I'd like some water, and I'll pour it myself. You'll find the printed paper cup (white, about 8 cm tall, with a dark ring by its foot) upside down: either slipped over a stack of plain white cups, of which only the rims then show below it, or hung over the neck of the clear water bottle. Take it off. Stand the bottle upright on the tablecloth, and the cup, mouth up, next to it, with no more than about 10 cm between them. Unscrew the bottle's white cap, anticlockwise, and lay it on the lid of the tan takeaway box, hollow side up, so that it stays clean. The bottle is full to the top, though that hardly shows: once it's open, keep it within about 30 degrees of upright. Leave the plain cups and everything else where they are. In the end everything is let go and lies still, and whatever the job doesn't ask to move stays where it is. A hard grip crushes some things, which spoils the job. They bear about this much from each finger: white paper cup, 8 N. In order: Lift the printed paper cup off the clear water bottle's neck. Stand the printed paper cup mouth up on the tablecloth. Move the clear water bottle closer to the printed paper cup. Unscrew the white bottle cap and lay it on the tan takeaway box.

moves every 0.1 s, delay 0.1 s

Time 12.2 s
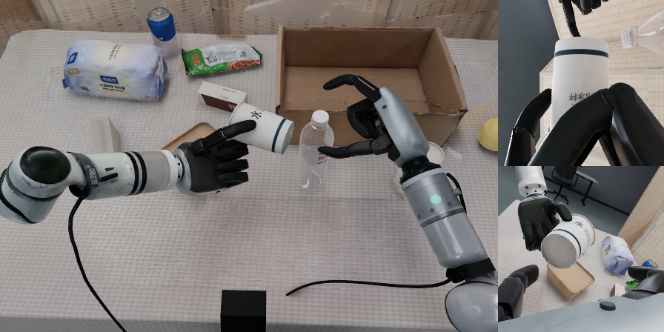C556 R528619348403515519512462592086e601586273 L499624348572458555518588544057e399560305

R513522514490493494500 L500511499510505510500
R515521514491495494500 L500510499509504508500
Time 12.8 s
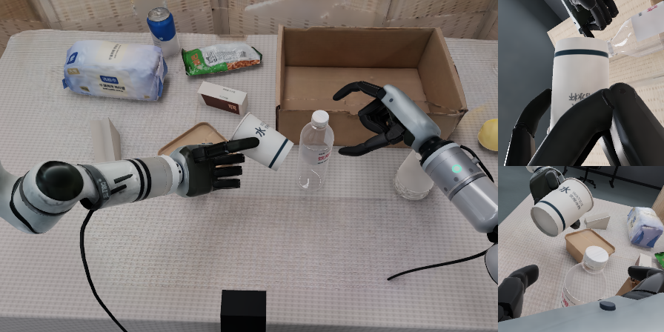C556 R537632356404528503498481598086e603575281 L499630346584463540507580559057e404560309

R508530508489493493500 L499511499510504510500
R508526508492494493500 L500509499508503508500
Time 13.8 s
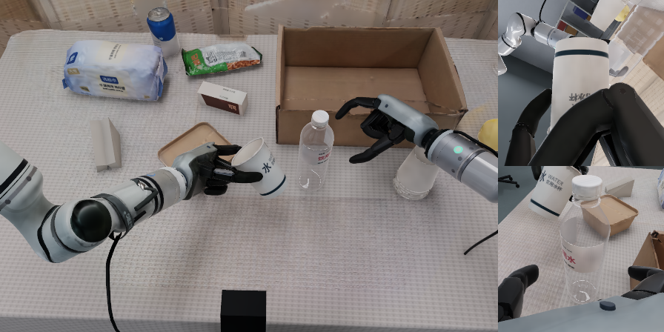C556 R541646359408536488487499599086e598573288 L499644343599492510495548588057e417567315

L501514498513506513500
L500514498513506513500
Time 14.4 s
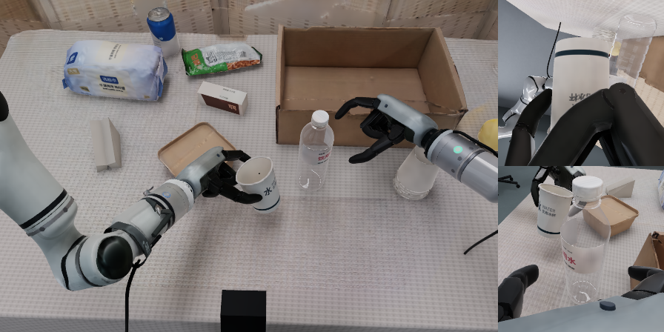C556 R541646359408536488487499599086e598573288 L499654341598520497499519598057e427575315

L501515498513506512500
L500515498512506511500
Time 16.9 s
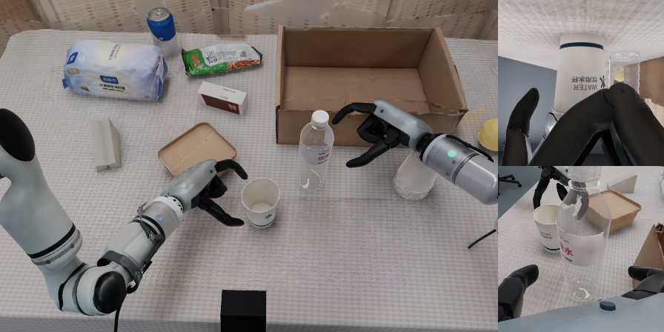C556 R540650360408536487486500599086e595577289 L489662341593536494506501600087e427582312

L484478513498505491500
L482481515500503494500
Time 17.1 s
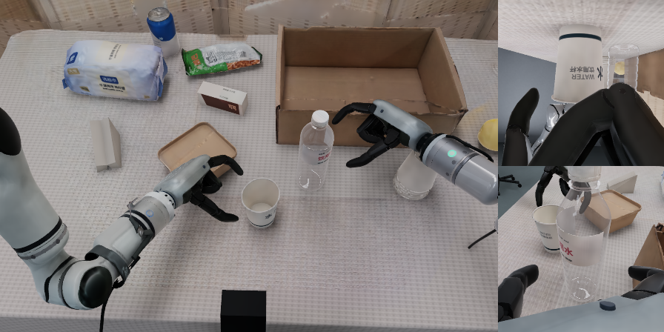C556 R540650360408536487486500599086e595577289 L488659342595530491509502600087e424580313

L487481516499504493500
L492476518497506488500
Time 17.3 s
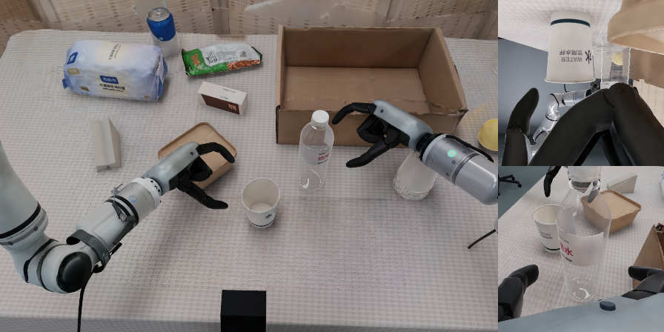C556 R540650360408536487486500599086e595577289 L485654346597522487512504599087e420574314

L490477521499506491500
L495478519499506491500
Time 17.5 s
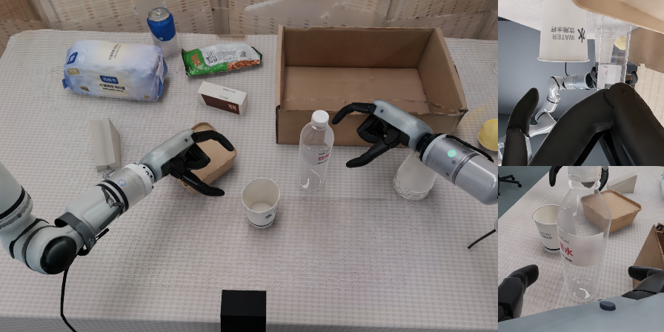C556 R540650360408536487486500599086e595577289 L484650350598515485515504599087e418571314

L500474520498507487500
L500479517500506490500
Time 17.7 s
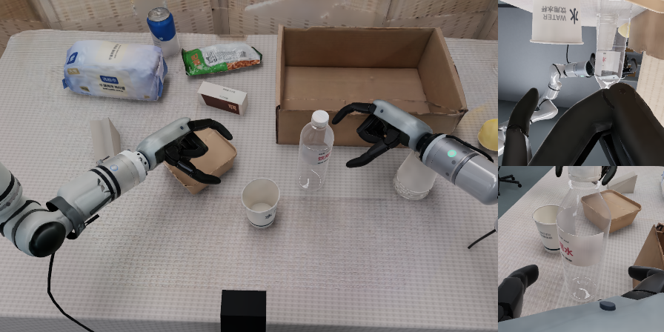C556 R540650360408536487486500599086e595577289 L484644354598503479521505598087e416569314

L505481516500505491500
L512477518497506488500
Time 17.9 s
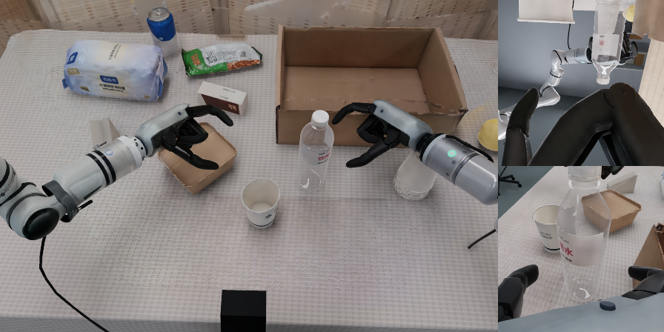C556 R540650360408536487486500599086e595577289 L484641357597498477523505597087e416569314

L512479516499506490500
L514482513500505492500
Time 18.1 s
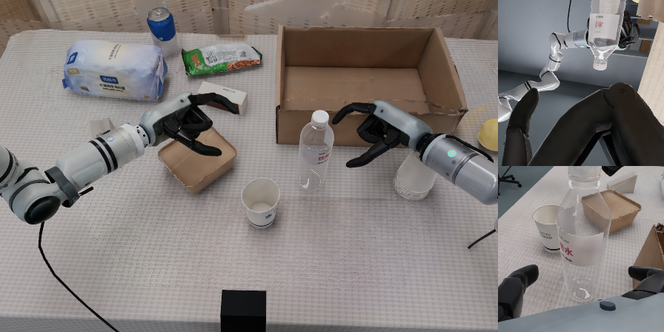C556 R540650360408536487486500599086e595577289 L487635361595488472528504596087e417569314

L515484511499505491500
L515484511500505492500
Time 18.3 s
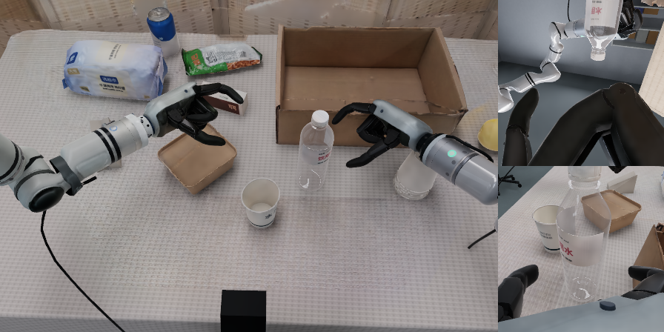C556 R540650360408536487486500599086e595577289 L489632363593480470531504595087e419571315

L512488508500503494500
L510490506500503495500
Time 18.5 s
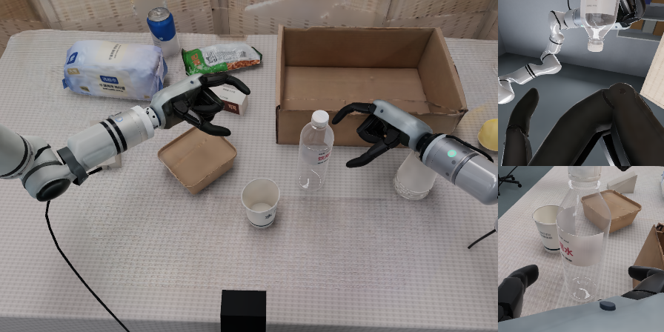C556 R540650360408536487486500599086e595577289 L492629365592476468534503594087e420572315

L508492505500503496500
L507493504500502497500
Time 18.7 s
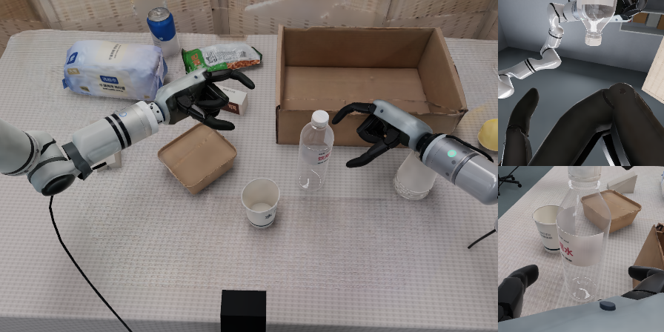C556 R540650360408536487486500599086e595577289 L493628367590473467535503594087e422573315

L506494502500501497500
L506494502500501497500
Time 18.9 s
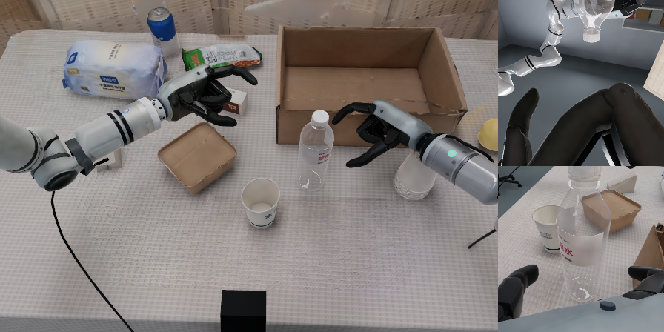C556 R540650360408536487486500599086e595577289 L494627367590472466536503593087e422574315

L505494502500502497500
L505494503500502497500
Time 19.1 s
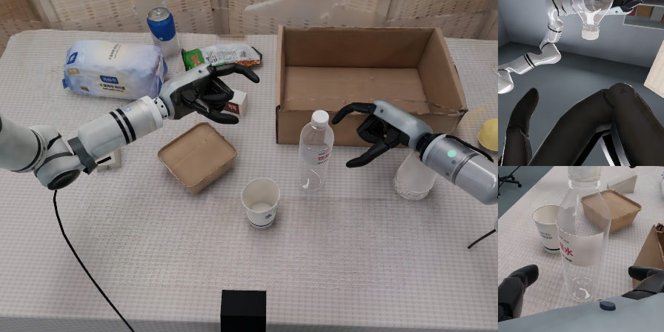C556 R540650360408536487486500599086e595577289 L495626368589469466537503593087e423575315

L505495502
L504497500
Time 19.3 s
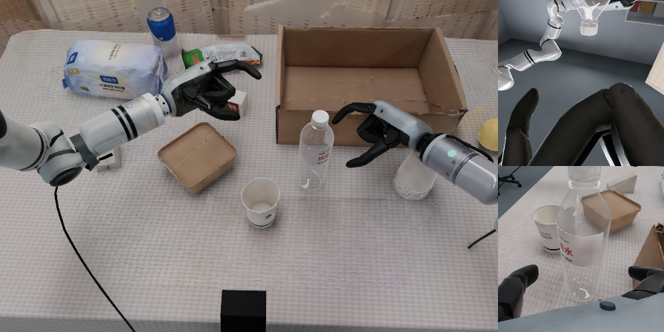C556 R540650360408536487486500599086e595577289 L495625368588469465537502593087e423575314

L502498500
hold
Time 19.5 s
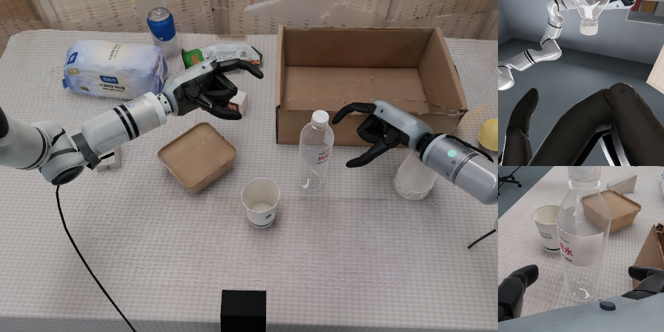C556 R540650360408536487486500599086e595577289 L496625368588468465538502593087e424575315

hold
R497501499
R494502499
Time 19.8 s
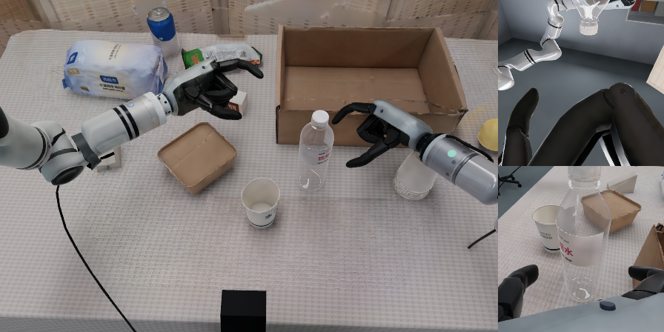C556 R540650360408536487486500599086e595577289 L496625368588468465538502593087e424575315

R486506497
R481508496
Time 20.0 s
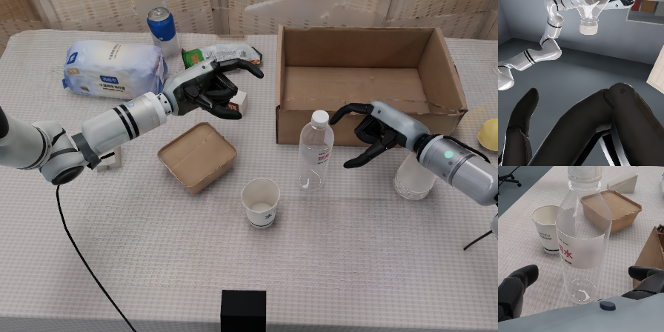C556 R538651360408537487486499599086e595578289 L496625368588468465538502593087e424575315

R477509495
R477508497
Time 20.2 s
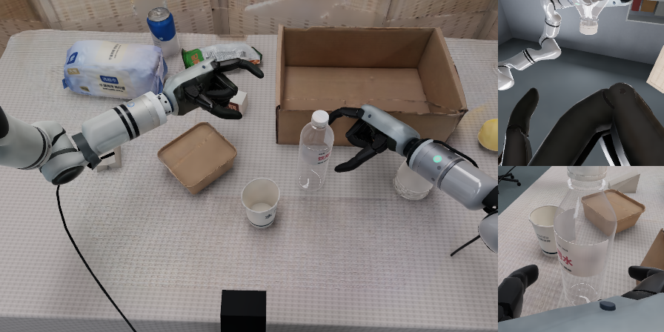C556 R533653359408537487486499599086e593580289 L496625368588468465538502593087e424575315

R482507497
R487505498
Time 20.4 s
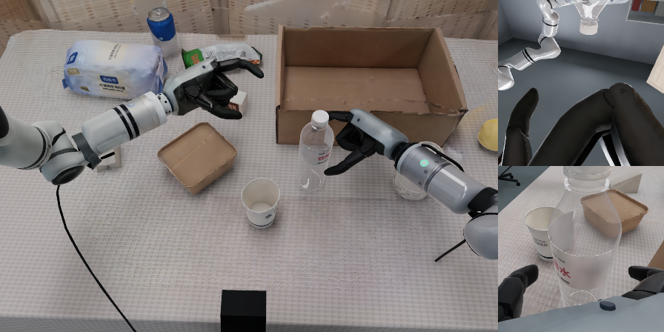C556 R529654358408536487485499599086e592582290 L496625368588468465538502593087e424575315

R494503499499500500460
R498501500499500500460
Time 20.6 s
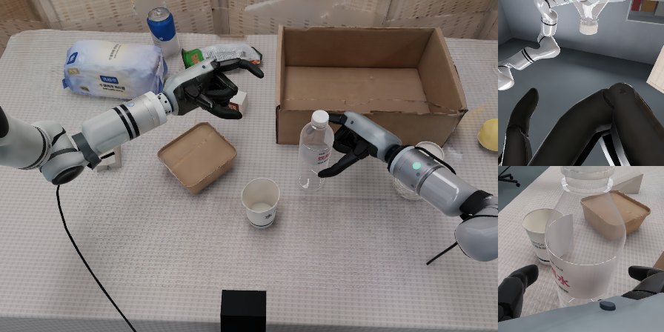C556 R527655358408536487486500599070e592582290 L496625368588468465538502593087e424575315

R500500500499500500460
R501500500500500500460
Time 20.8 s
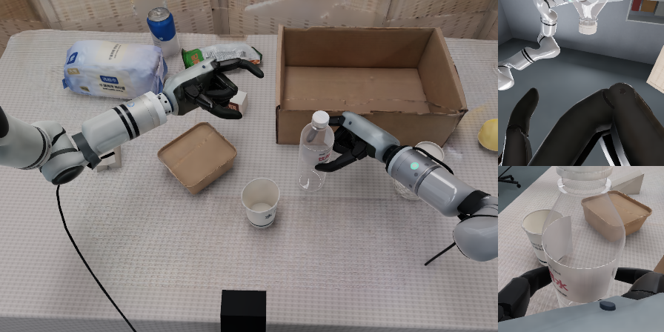C556 R527655358408536486486500599055e592582290 L496625368588468465538502593087e424575315

R501500500500500500460
R501500501500500500460
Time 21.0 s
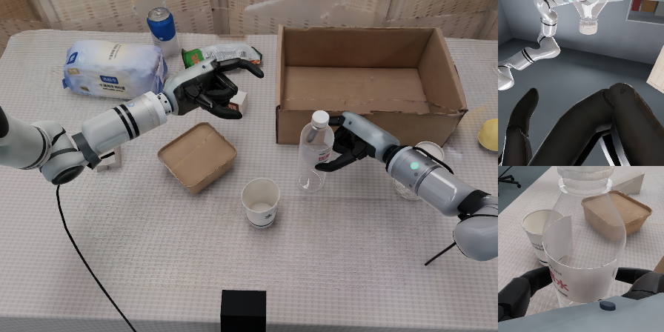C556 R527655358408536486485500599055e592582290 L496625368588468465538502593087e424575315

R497489502 L503496500500501498469
R493478503500498500490 L506492501500501498469
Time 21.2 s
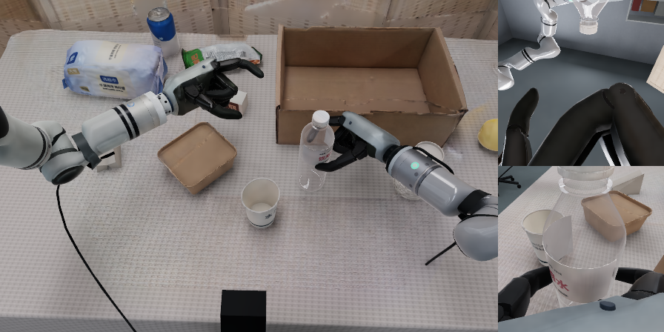C556 R527655358408537486485501599055e592580290 L496624369588467465538502592077e424575315

R478465510501494502490 L513483501499502496485
R466460516502491502490 L517475502498502495500
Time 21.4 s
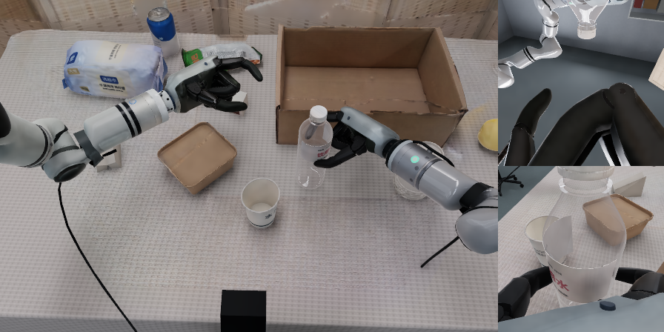C556 R525650359408537484483501599055e593577292 L498622369587466464539501592059e425575315

R472471512501493502490 L513481502500501496500
R486485506501496501490 L506491501
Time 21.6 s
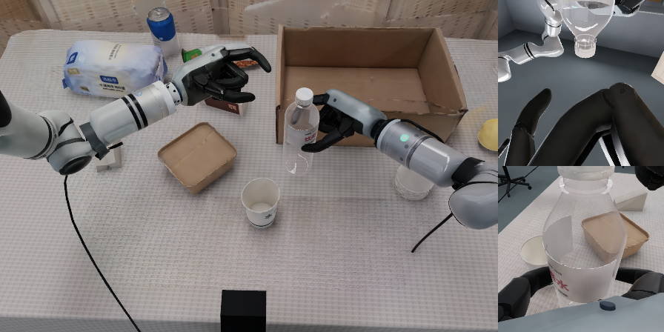C556 R519643362409536479477500597055e591573295 L501617369585463463540501592059e426573316

R495494503 L502497500
R494492504 L503497500499501499500
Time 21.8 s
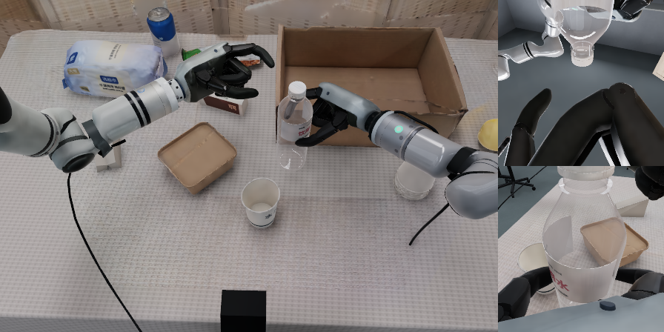C556 R517642363410536477475500597055e590572297 L502616369585462463540500591059e426572316

R494492504500499501490 L502497501
R494492503500498502490 L502498500
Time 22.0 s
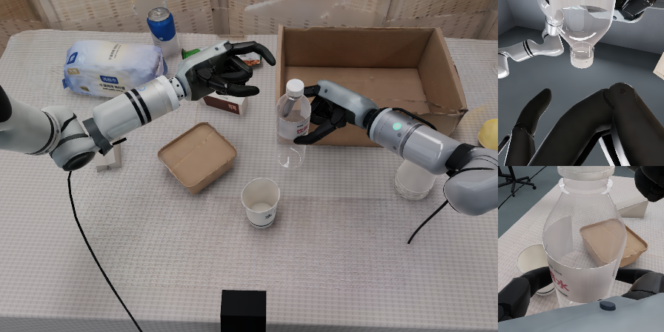C556 R516641363410535476474501597055e589571297 L503615369584461462541500591059e426571317

R495492503 L502498499
R496494502 L502498500
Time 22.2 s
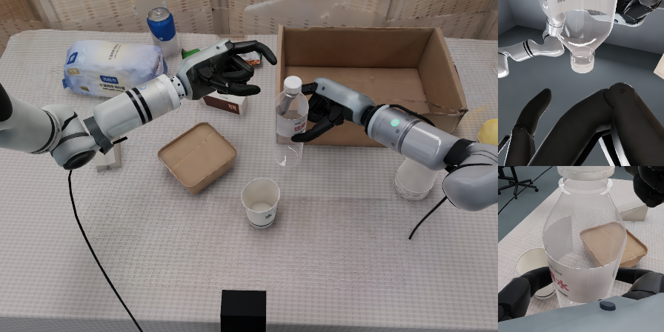C556 R515640363410535475473501596055e589570298 L503614369584461462541501591059e426571317

R497495502
R499495502
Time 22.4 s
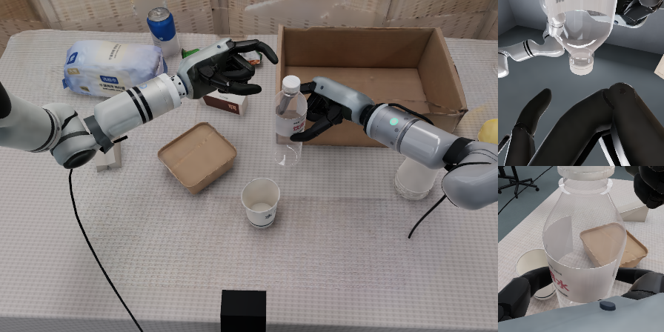C556 R515640363410535475473500596055e589570298 L503614369584461462541501591059e426570317

R499496502
R498496502
R498496501
R499497501
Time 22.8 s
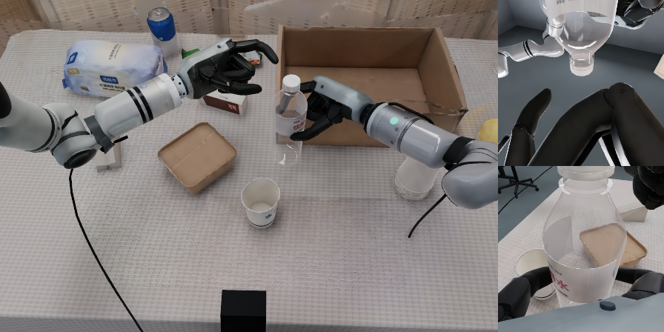C556 R515639364410535475473500596055e589570298 L503614369584461462541501591059e426570317

R499498501
hold
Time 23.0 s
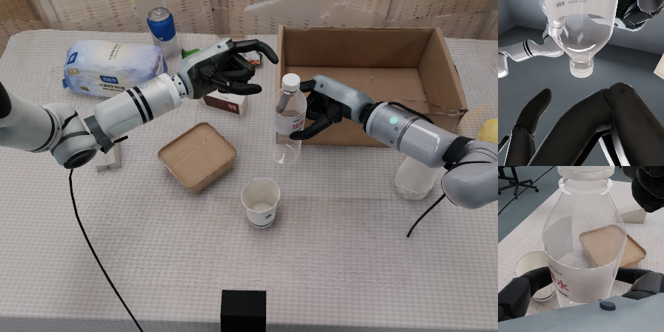C556 R515639364410535475473500596055e589570298 L503614369584461462541501591059e426570317

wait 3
L502500499
L505500498
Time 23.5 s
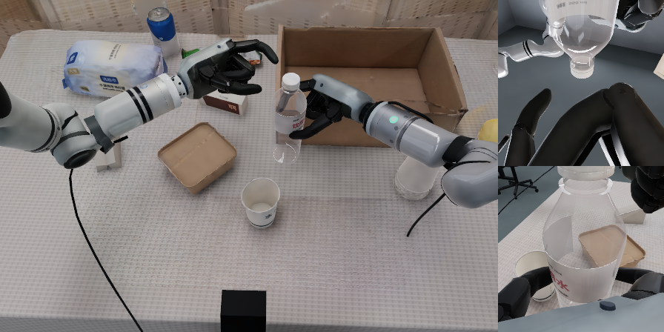C556 R514639364410535475473500596055e589570298 L503614369584461462541501591059e427570317

L512500495
L516500494
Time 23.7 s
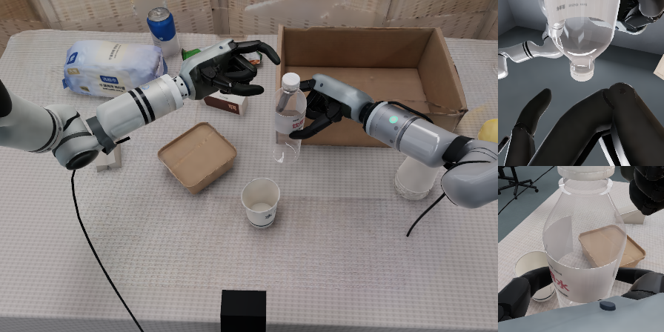C556 R514639364410535475473500596055e589570298 L505614368584462462541500591059e427570317

L519500492
L518500492
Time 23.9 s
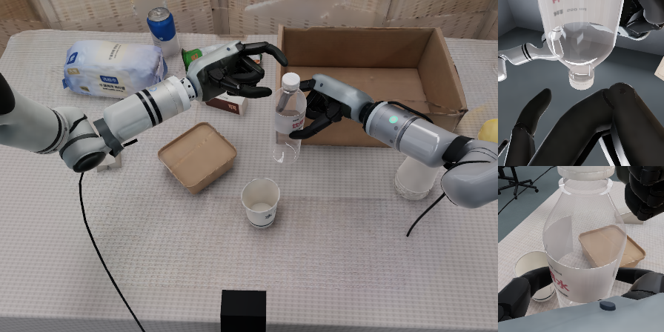C556 R514639364410535475473500596055e589570298 L509614367584462462541500591059e428569317

L513500494
L509500496
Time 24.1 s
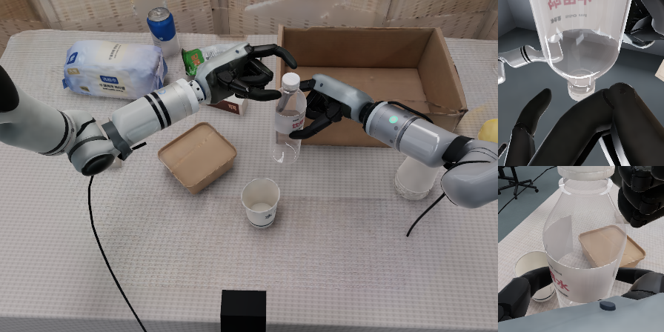C556 R514639364410535475473500596055e589570298 L512614365584461462541500591059e429569318

L508501497
L506501497499500499460
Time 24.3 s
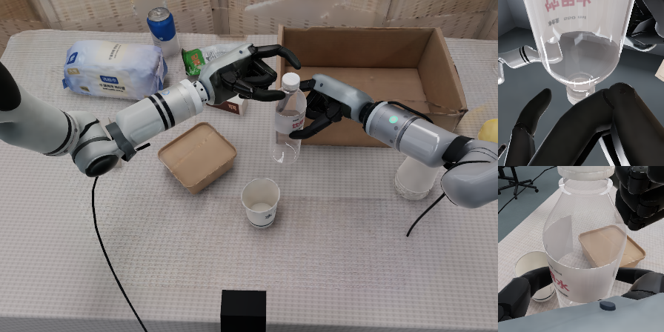C556 R514639364410535475473500596055e589570298 L513614365584462462541500591059e430569318

L503500498499500499460
L501500499499500499465
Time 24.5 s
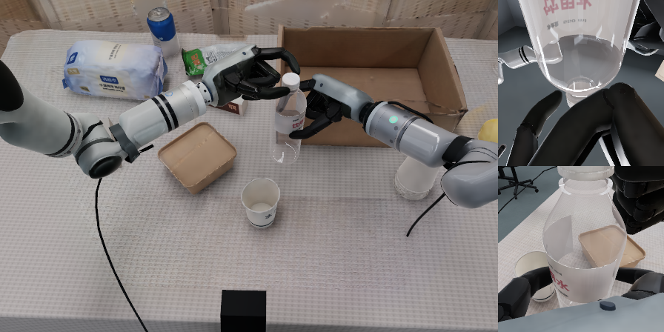C556 R514639364410535475473500596055e589570298 L514614365584461463541501591026e430569318

L500501499500500500478
L501501499500500500478
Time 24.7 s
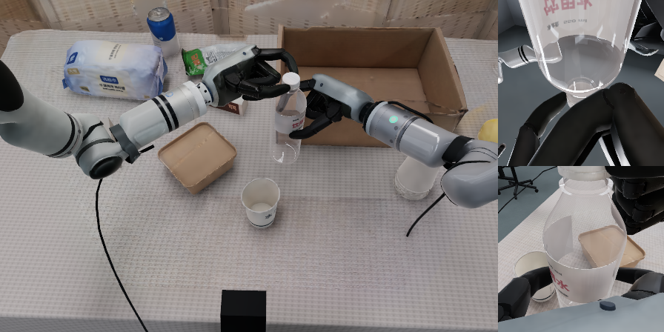C556 R514639364410535475473500596055e589570298 L514614365584461463541501591026e430569318

L501500499500500500478
R500500499500505500490 L500500499500495500490
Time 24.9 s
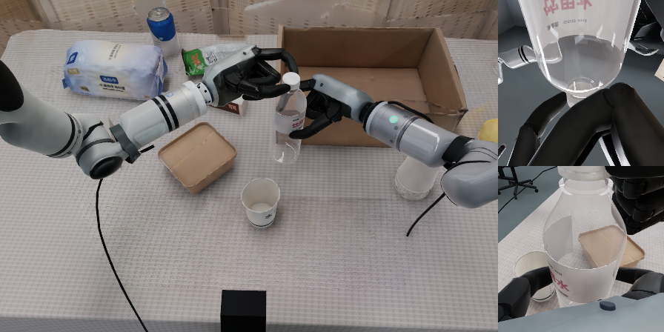C556 R514639364410535475473500596055e589570298 L514614365584461463541501591026e430569318

R500500499500510500490 L500501499500490500490
R500499499498515501490 L500500499498485499490
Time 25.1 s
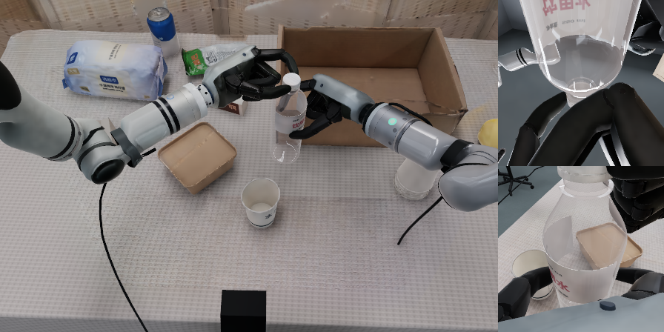C556 R514639364409537479477498597055e590571297 L514614365586462466536500593026e429569318

R500498500498518502490 L499499500498483499490
R499498499498519504490 L499498500498482498490
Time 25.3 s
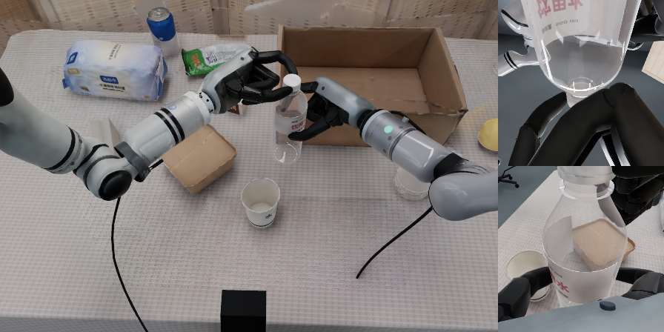C556 R514639364408538492491499600055e592574294 L514614364590462479523500597026e428569317

R500498500498519503490 L499499500499482498490
R500498500499519502490 L499500500499481498490
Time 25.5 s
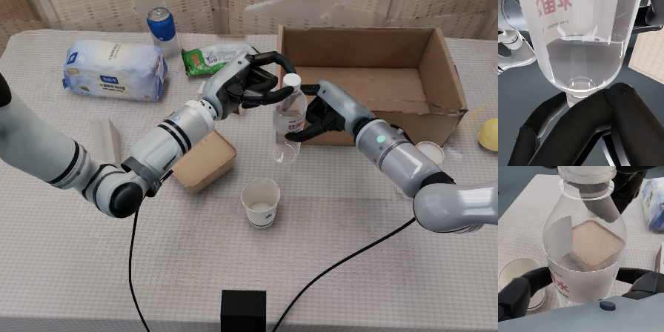C556 R514639364407537504504499600055e591577293 L514614364592462490510499599026e428572317

R500498500499519502490 L499499501499481498490
R500499500499519502490 L499500500498481498490
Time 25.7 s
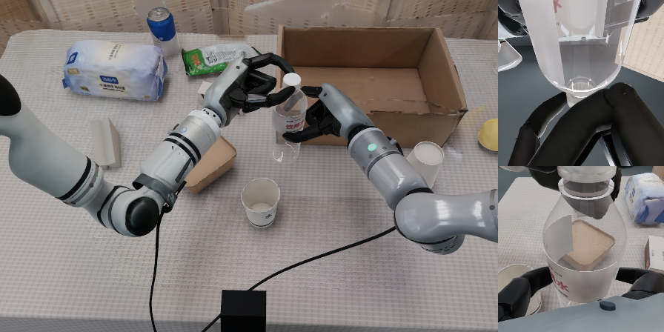C556 R514639364408536516517500598055e589581293 L514614365592462502497499600026e430575316

R500499500500519501490 L499500500499481499490
R500498500500517501490 L499500500499484499490
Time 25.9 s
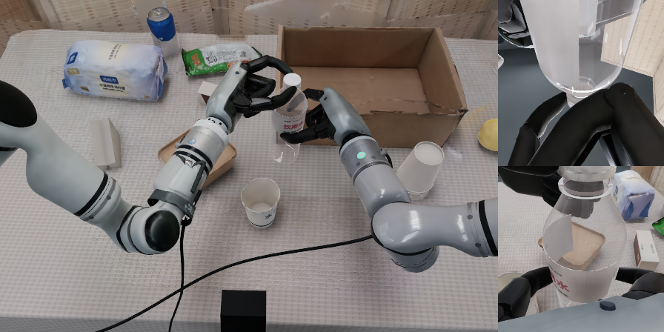C556 R514639364411536528530500595055e584587293 L514614365591462514484499599026e434580315

R500498500500514501490 L499499500500486499490
R500499500500507501490 L499497501500492499490
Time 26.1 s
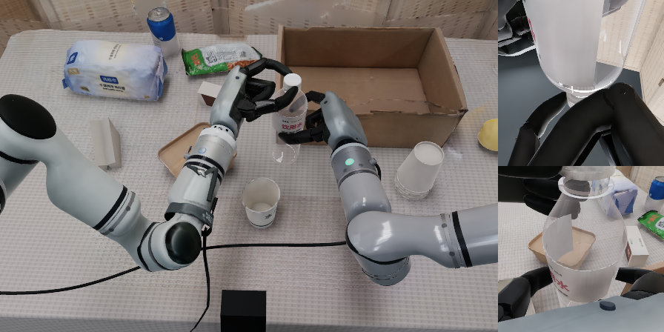C556 R514639363414536537540501592055e580591293 L514614364589461523475500597026e437583313

R500500501 L499496501500497499490
R500501501 L498494501
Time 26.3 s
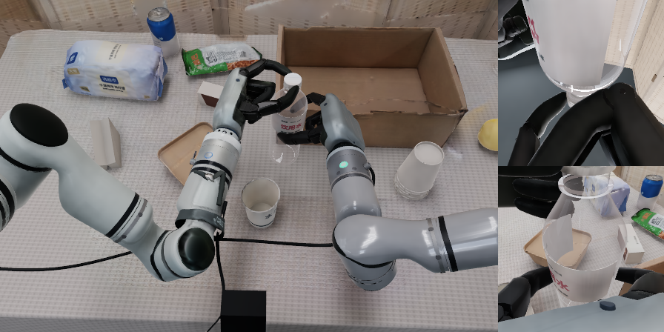C556 R514639364415535539542501591055e579592292 L514613364588460525473500596026e438584313

L498493501
R500502500 L499491501
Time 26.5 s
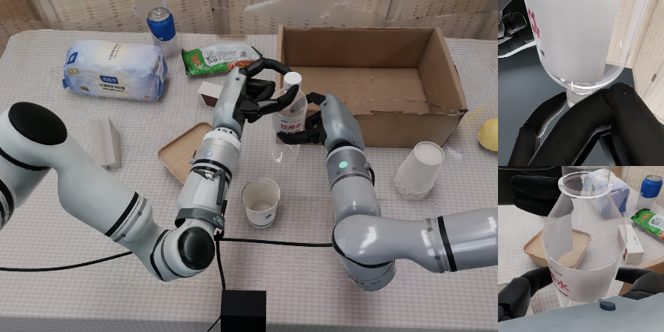C556 R514639364415535539542501591055e579592292 L514613364589461525473501596026e438584313

R501504500 L499490501
R500503500 L499494501
